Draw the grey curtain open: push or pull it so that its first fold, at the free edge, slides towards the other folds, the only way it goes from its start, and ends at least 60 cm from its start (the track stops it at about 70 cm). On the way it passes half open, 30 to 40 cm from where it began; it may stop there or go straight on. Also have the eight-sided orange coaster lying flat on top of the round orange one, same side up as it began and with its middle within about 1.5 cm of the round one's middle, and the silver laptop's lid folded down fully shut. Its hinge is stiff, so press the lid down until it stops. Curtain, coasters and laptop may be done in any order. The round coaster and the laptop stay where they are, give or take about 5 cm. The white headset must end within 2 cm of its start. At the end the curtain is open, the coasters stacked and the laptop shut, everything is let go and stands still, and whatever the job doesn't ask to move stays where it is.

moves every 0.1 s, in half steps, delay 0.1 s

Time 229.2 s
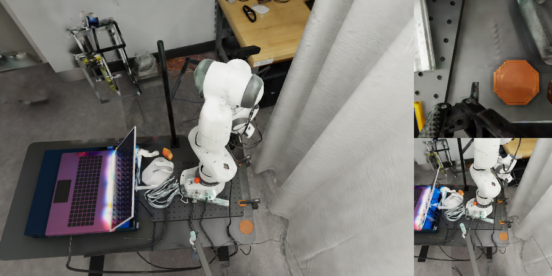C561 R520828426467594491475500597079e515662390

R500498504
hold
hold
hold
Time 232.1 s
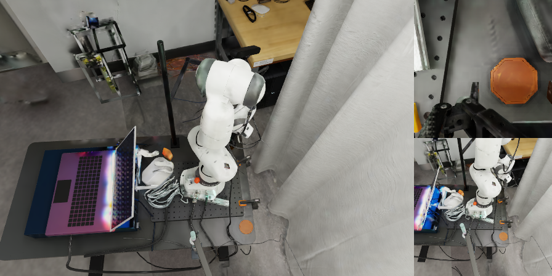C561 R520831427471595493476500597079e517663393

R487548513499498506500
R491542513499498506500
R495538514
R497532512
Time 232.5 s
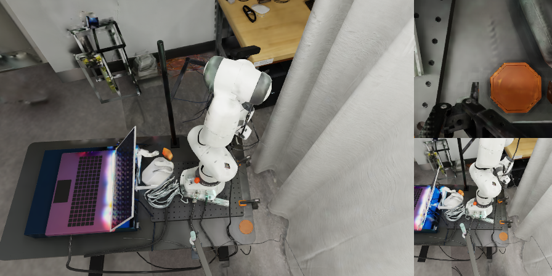C561 R518835427470595492476500597079e523666397

R497528510
R497524510
R497522508
R497520508
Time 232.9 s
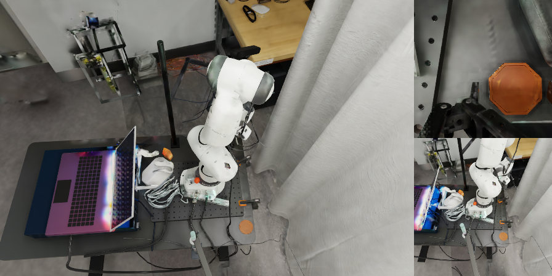C561 R518836427470595492476500597079e525667398

R499520508
R496520506
R494518503
R492512499
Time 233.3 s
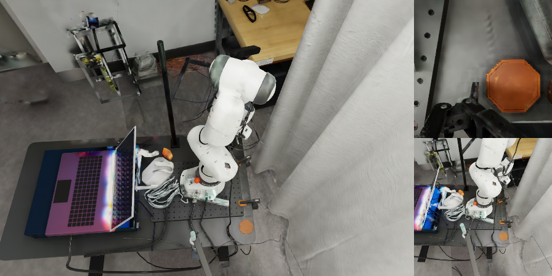C561 R519837428470595492475500597079e527668400

R494506498
hold
R500496498
R502494498
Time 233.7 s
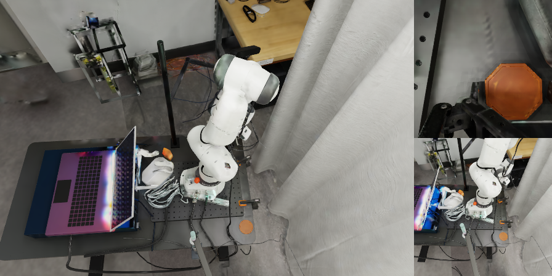C561 R518839428468594492476500597079e530670401

R502494498
R502494498
R502494498
R502494498
R502494498
R502494498
R502494498
R500494498
R498496496
R497496494
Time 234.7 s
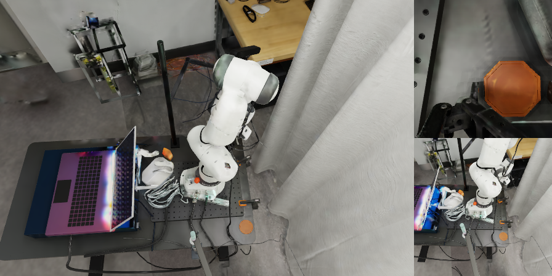C561 R518839429468595492476500597079e529670401

R497498494
R498498496
hold
hold
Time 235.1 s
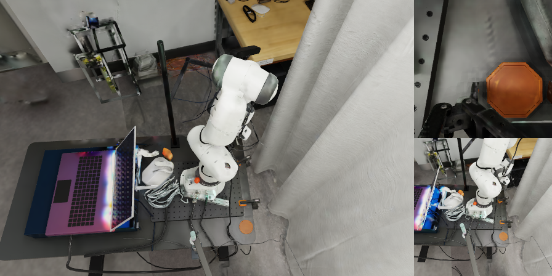C561 R518838428469595492475500597079e529669401

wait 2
R498500502
hold
R500502502500500500492
R500502502500500500492
R500502502500500500488
R500502502500500500495
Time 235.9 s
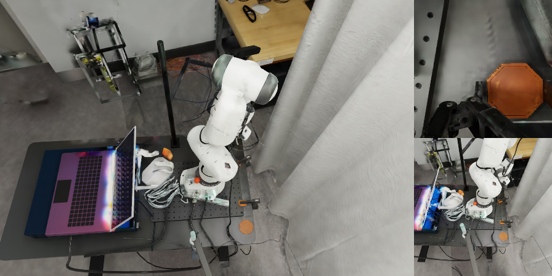C561 R518838428469595492475500597071e529669401

R500502502500500500492
hold
R500502502500500500460
R498502502500500500460
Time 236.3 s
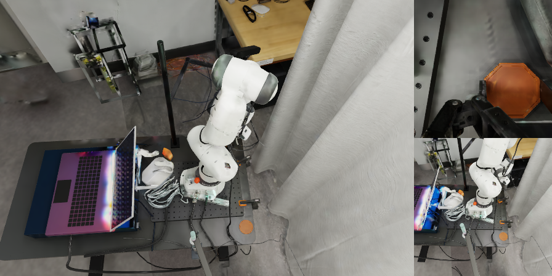C561 R518838428469595492475500597064e529669401

R498482502500500500460
R498464502500500500460
R502428500
R508396495500502500490
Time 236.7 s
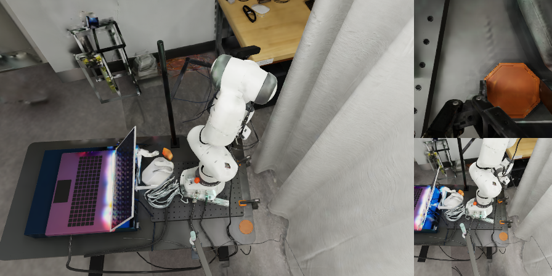C561 R517837428468594491475500597063e525668399

R533386469500506504490
R555390438499508506490
R583418397501512512490
R599444370500514520490
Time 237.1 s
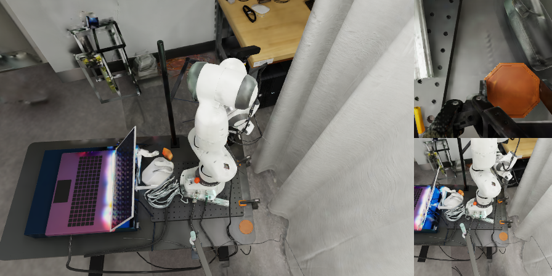C561 R519822426463592490477502597063e509661387

R605468348500514524490
R601482344502516528490
R590494343504518524490
R581498346506518519490
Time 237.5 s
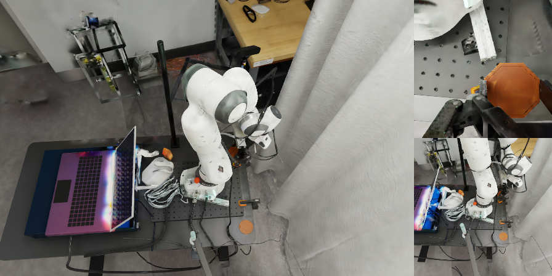C561 R534816403455589490485504599063e504659378

R571504347507518511490
R563508343508518505490
R550508338508518499490
R540510331508516495490
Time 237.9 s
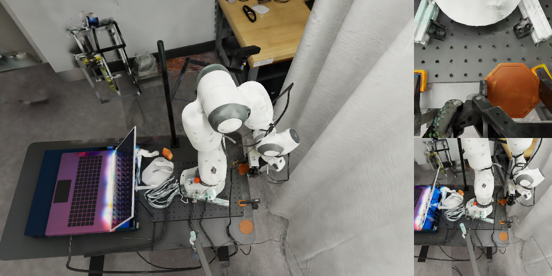C561 R545815379451587495495503600063e508659373

R529512326507516491490
R521514323507516485490
R509518320505518482490
R501522319505516482490
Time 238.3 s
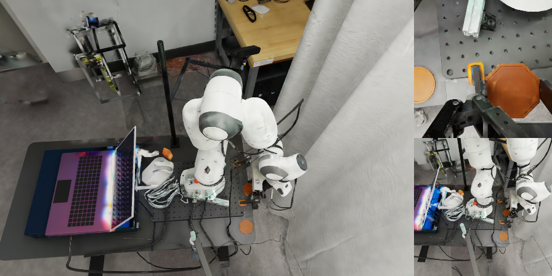C561 R549814354456590500506503600063e509659368

R493526323504516482490
R488534328503514484490
R488558360503510488490
R487580389505506492490
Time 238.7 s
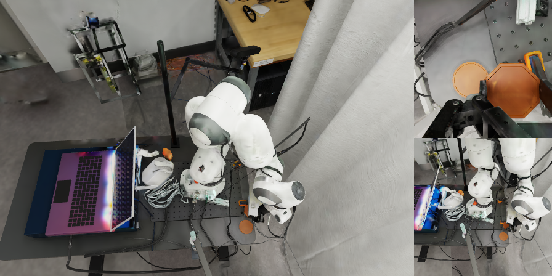C561 R548815329466594504516502599063e509659362

R490588427
R492588453
R493568469
R494546477
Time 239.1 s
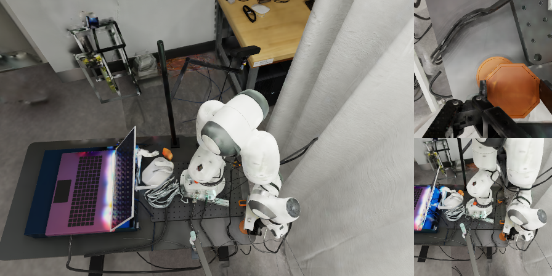C561 R547824320468595506520501598063e519662355

R496528480
R498516482
R497514484
R495514486
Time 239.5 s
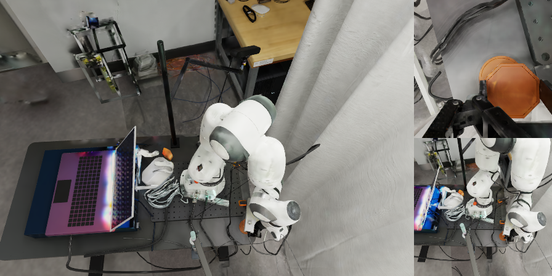C561 R547827319467594506519501598063e524663352

R493514487
R493512489
R495510492
R498506496
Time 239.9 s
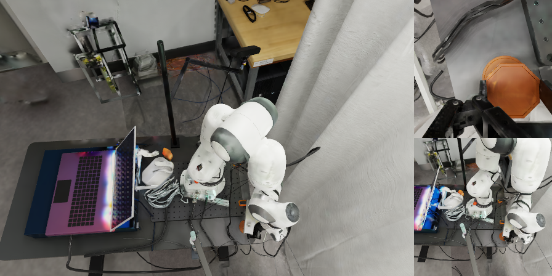C561 R547828318468594506518500598063e525664351

hold
hold
R502496502
R502496502
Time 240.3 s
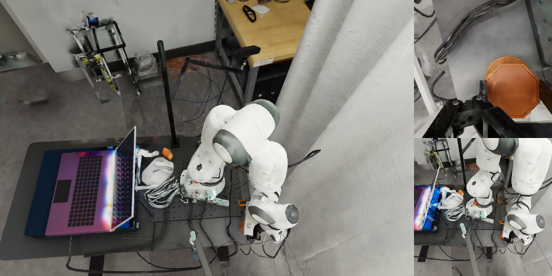C561 R547829317467594506517500598063e527665350

R502496504
R502496504
R502496504
R502496504
R502496504
R502496504
R502496504
R502496504
R502496504
R502496504
R500496504
R500496502
R498498504
R496498504
R496500504
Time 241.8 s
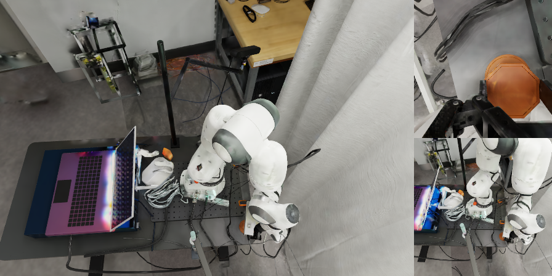C561 R547829317468594506517500599063e526664350

R490512503
R484526503
R484534501
R486542499
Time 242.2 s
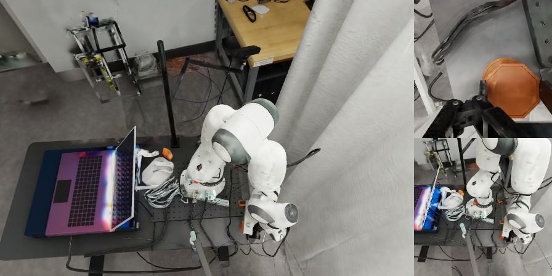C561 R546829318468594506517499598063e526664350

R488546495
R491548491
R493544489
R495538488
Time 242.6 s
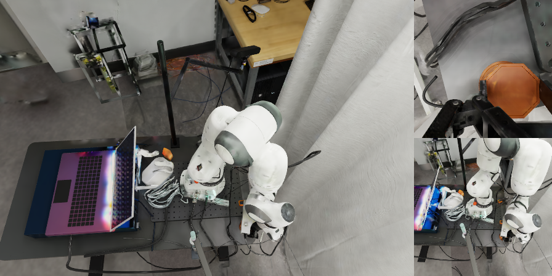C561 R545832320469595507518499598063e528665349

R497534486
R499530484
R499528484
R500526482
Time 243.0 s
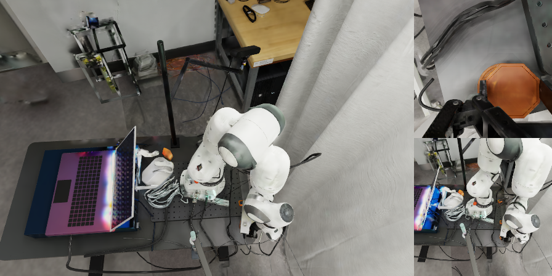C561 R544834320469595507517498598063e530666348

R500524482
R500522482
R499522484
R497522486
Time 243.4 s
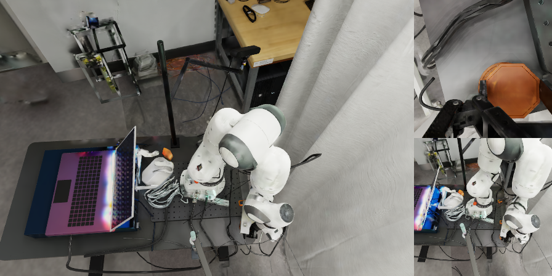C561 R545834319469595507517499598063e531667347

R495520492
R494514496
R496506500
hold
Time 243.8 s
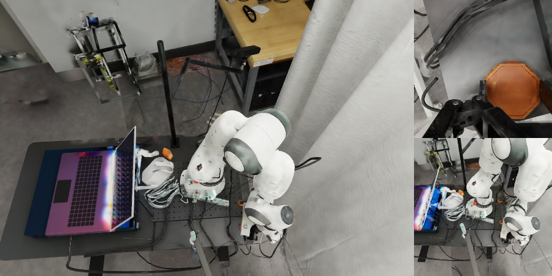C561 R545837318468594506517500598063e534669345

hold
R498500502500500500516
R498500502500500500516
R498500502500500500516
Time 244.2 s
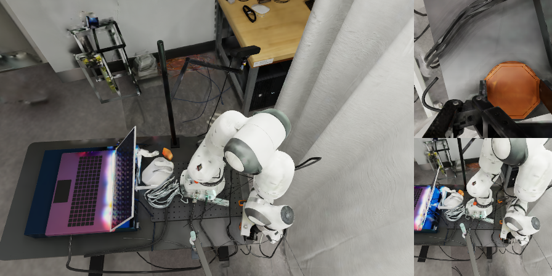C561 R545837318468594506517500598065e535669345

R498500500500500500511
hold
R502496498
R502496498
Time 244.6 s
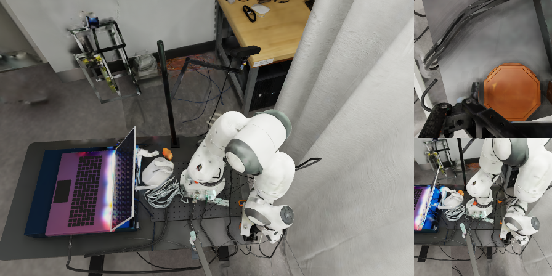C561 R544837318467594506517500598079e535669345

R502496500
R500496500
R500496502
R500496502
R500496502
R500496502
R500496502
R500496502
R500496502
R500496502
R500496502
R500496502
R500496502
R500496502
R498498502
R498498504
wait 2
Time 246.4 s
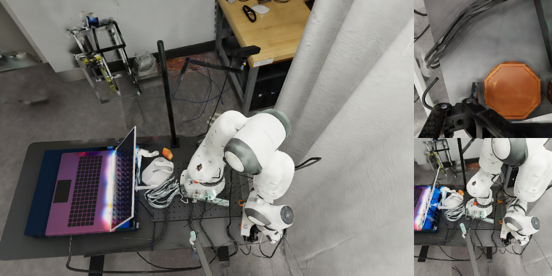C561 R544837318468594506517500598079e534669345

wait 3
R502480500
R502462500
R504424504
R505392510
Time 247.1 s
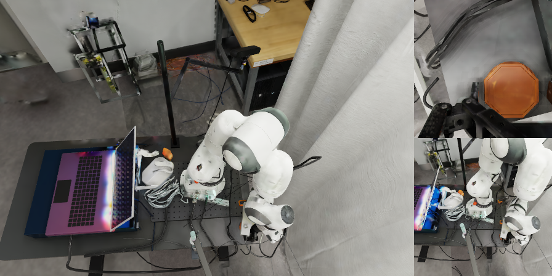C561 R544835318467594506518500598079e531667347

R519370532500494496500
R535362555501488492500
R562378598501478488500
R581398631503472486500
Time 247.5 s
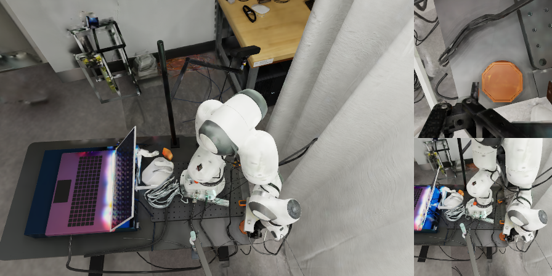C561 R547819320467594504516501599079e515661357

R595418657503468486500
R598432665505466486500
R592432666505466488500
R586430666505466488500
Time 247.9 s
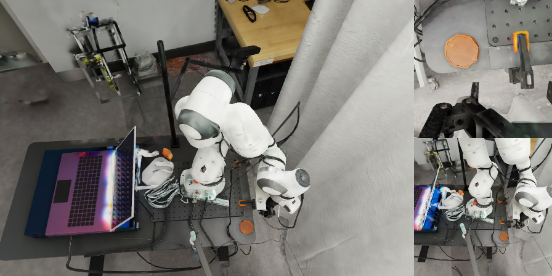C561 R560806339474597498500502600079e497659369

R572420667507466489489
R564408668507466489489
R550396669509466489479
R540386670509466487489
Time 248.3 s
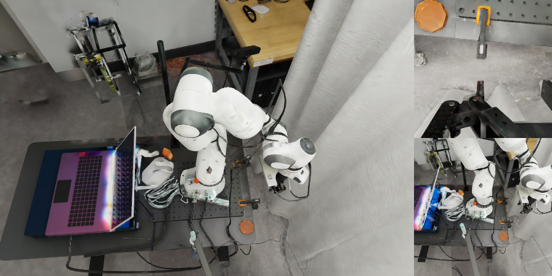C561 R570796361480598494482502598068e487660371

R526380671511466487478
R516376672513466489487
R507376673513466489477
R505376675513466491487
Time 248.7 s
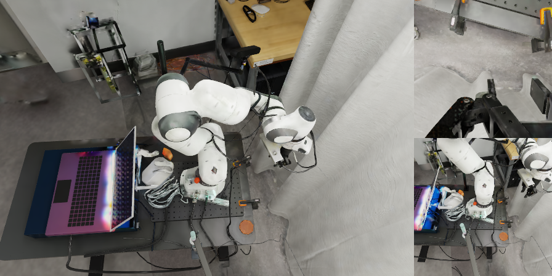C561 R574780382488599493465502594046e474664369

R503376677513466491478
R501378681515466491489
R501380683515468493482
R500380685517470493491
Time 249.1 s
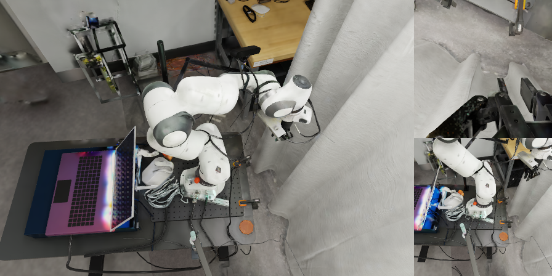C561 R575763403497600494450503587023e468667366

R500382685517474493485
R500384689519476494493
R502388691519478494489
R504392695518480496495
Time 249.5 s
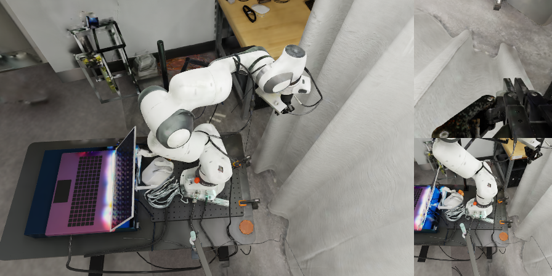C561 R576745424508600499441505581008e467667364

R505396699520482498493
R507398703520484498500
R509400705522486498500
R511402708524488496500
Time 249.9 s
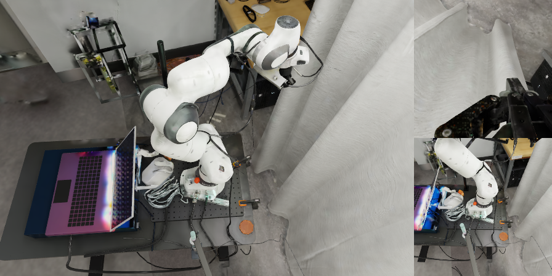C561 R578728445518598506437507577001e471665366

R514402710527490494500
R514404710527492494500
R517402708527492492500
R521402704525492492500
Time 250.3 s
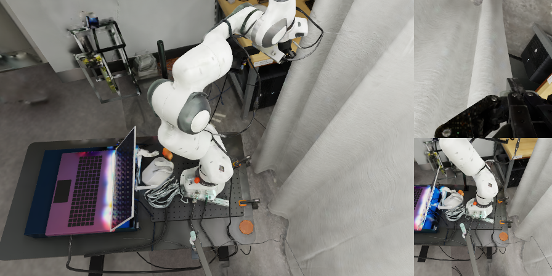C561 R579713468527595516436505577001e479663371

R531412707525496488500
R538422710525500488500
R552446717527510484500
R562466722529516484500
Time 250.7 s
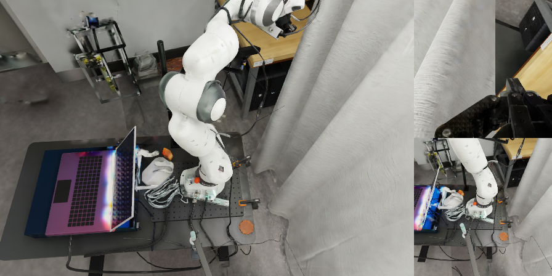C561 R583699492540589523438507578001e490660378

R575486711529522488500
R584496698529522494500
R598502665526522504500
R605510633521520512500
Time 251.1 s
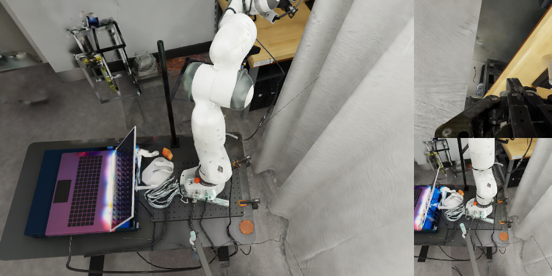C561 R593694515559577524451510587001e509661388

R588518602515516517500
R570522580510512519500
R535522561507506517500
R512520549505502514500
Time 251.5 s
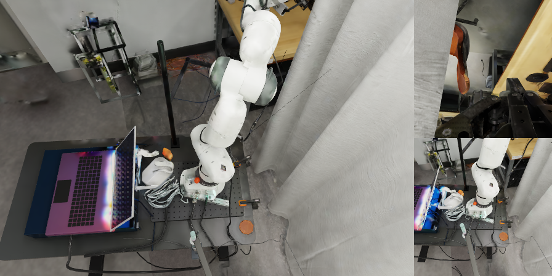C561 R608693525561576523460504591001e527667397

R497522540505498512500
R491522533503498512500
R491526531503498512500
R491528529503498512500
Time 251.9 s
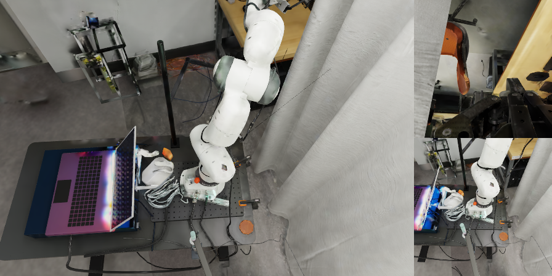C561 R609692527560576524460503592001e530669400

R493528530503498512500
R498526524501498510500
R501518514501498508500
R501508506
